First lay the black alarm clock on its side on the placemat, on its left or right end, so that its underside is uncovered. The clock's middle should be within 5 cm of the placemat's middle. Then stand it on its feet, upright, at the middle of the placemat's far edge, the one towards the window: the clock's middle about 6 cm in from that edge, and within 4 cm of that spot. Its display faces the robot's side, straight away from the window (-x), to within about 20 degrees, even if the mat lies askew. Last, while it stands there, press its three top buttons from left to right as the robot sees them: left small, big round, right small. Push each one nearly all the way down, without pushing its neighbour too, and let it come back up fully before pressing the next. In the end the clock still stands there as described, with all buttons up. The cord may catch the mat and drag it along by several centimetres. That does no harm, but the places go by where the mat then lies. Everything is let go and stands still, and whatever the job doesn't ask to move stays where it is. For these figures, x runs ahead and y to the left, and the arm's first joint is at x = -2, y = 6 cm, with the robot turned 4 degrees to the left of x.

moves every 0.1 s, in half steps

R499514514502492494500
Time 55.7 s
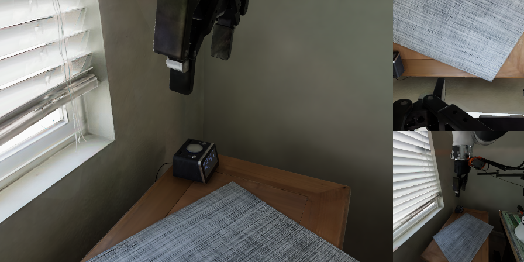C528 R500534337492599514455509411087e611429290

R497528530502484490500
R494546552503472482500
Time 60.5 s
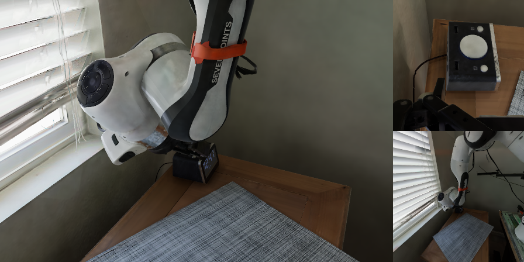C528 R494607419535571562591490460087e529465341

R491502512500492498500
R490500510
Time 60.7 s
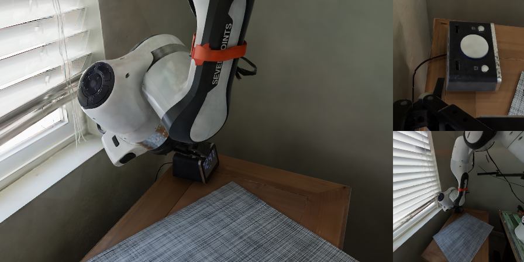C528 R494607419534571562591490461087e528466341

R490498510
R492498510
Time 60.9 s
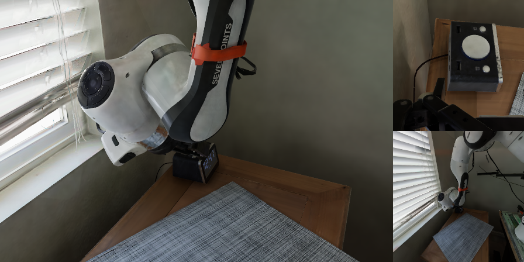C528 R493607419534570562592490462087e528466341

R494500508
R496500506
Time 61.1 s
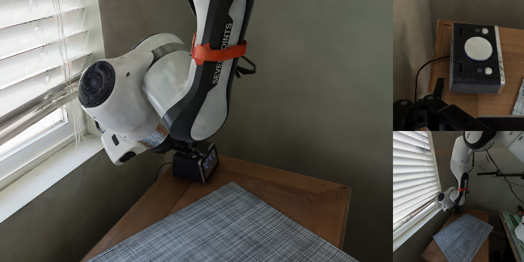C528 R493607420533570563592489463087e528466341

R498502502
hold
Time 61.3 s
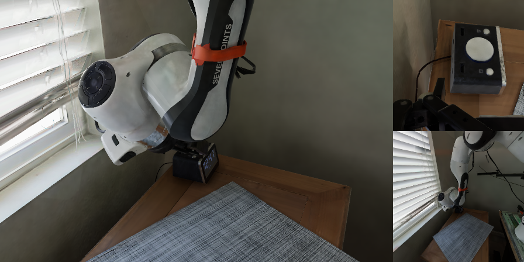C528 R493607420533570563592489463087e528466341

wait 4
R501506512500504500500
R503514524
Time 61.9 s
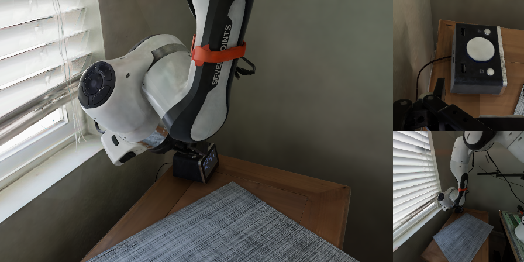C528 R493607421533570563592489463087e528466341

R508524532
R512532533
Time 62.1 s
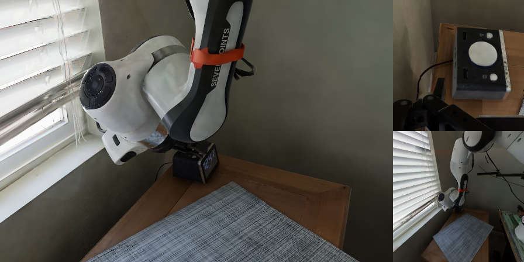C528 R493608423534570563592490463087e527468342

R514538533
R516540531
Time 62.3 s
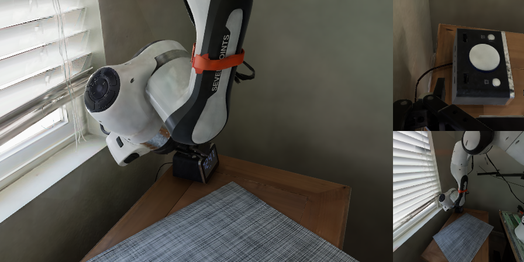C528 R494610425534570563592489462087e527470343

R518538531
R517538529
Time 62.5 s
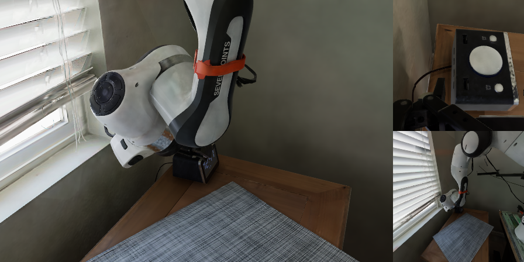C528 R496613428534570563592489462087e527472344

R515532527
R513530523
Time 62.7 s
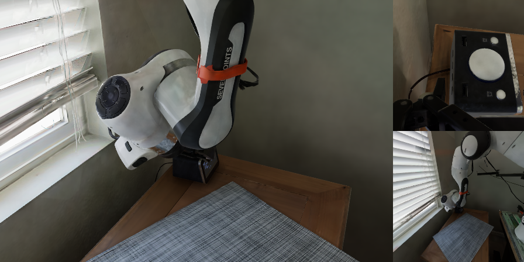C528 R497616430534570563592489462087e526474346

R509522518
R505518514
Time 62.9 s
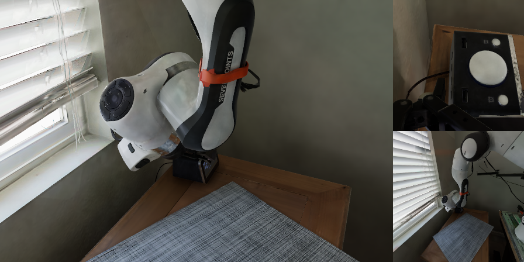C528 R498617431534570563592488462087e526476346

R502512508500504502460
R500508506500504502460
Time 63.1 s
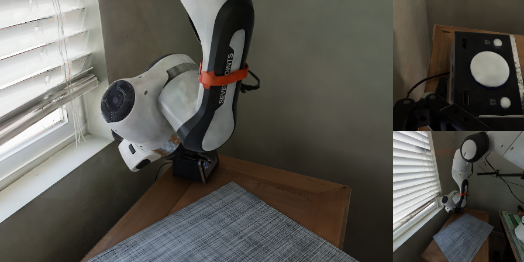C528 R498618431534570563592488462080e526476347

R500506504500504502460
R502504502500504502460
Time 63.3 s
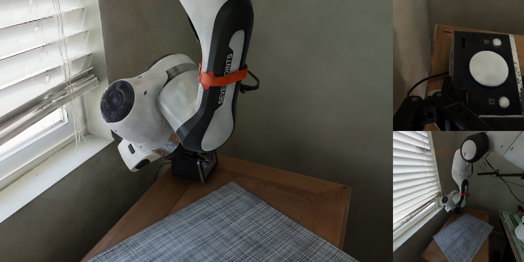C528 R498618432534570563592489463075e526477347

R504500500498504502460
R504500500498504502460
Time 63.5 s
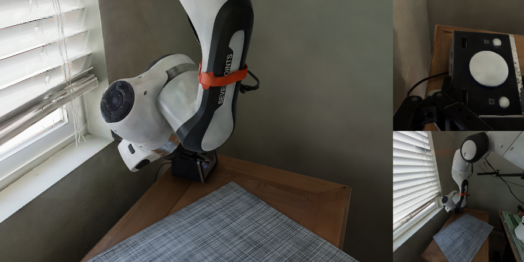C528 R498618432534570563592489462075e526477347

R504500500
R504500500
R504500500
R504500500
R504472494
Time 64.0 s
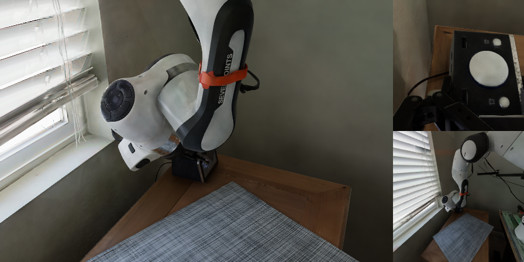C528 R498618432534570563592489462075e526477347

R504446490494502502490
R506434462480498507490
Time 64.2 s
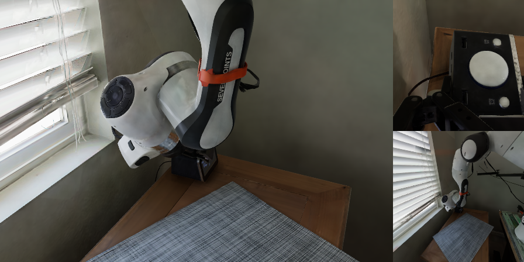C528 R497616432534571562592490461075e527475347

R509426434466496510490
R518428407455494512490
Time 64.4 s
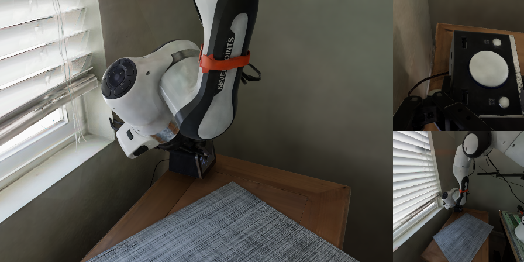C528 R496614430532575558592490463075e529472348

R523430393449494512490
R525436387449492512490
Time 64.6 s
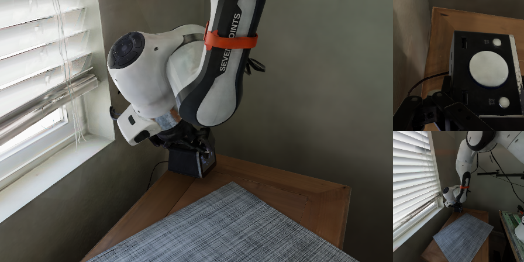C528 R497611425528583548593489465075e534465349

R527442385449492512490
R525450385449490512490
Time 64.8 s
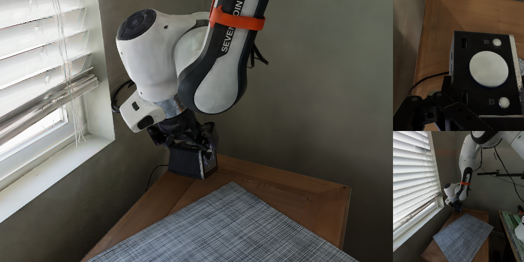C528 R497608418525589537594488467075e540460350

R525454385449490512490
R523460387449490512490
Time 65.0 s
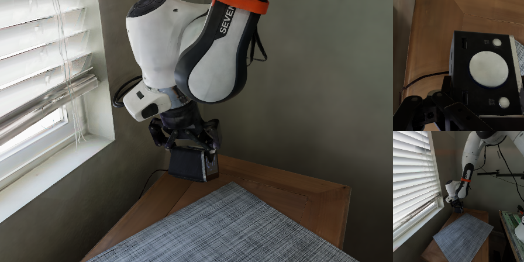C528 R498605409520596522595487471075e548455352

R523464389449490514490
R523468389449488514490
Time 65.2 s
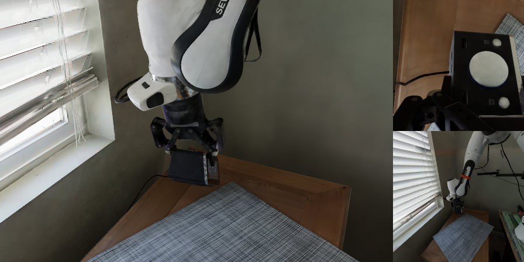C528 R498604404516598512596488473075e552453353

R525472391451488512490
R527476389450488510490
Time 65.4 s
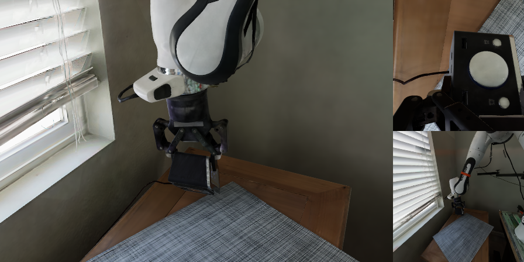C528 R499603395510599496597490477075e558451355

R525480389450488510490
R523484389450488510490
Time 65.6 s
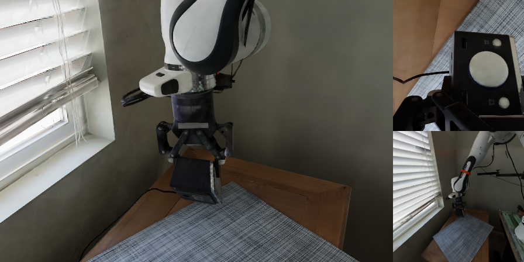C528 R500602389506599484598491480075e562451357

R521488389448488510490
R519496389449488512490
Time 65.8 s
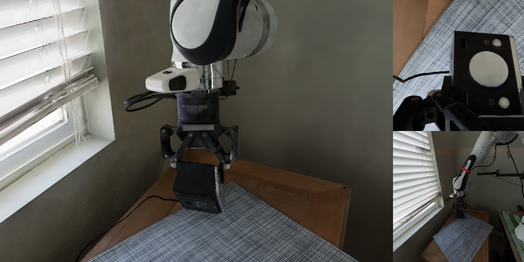C528 R502601382503596472598492483075e566451359

R513504389447488513490
R511510389447488515490
